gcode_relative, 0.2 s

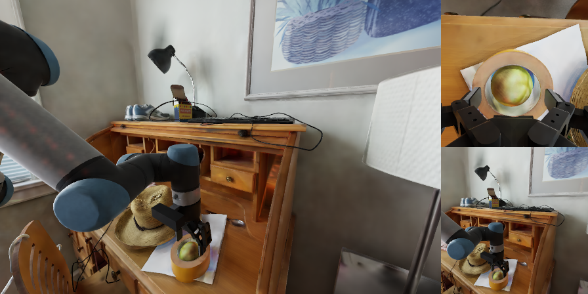R 454 -430 67, 3 0 -100, 0 100 0, 85. Camera 196 -695 436, 83 52 -19, 53 -85 1

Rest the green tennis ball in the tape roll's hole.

G91 G1 X-1.5 Y0.1 Z9.6 A0.0 B0.0 C0.0 S84.7
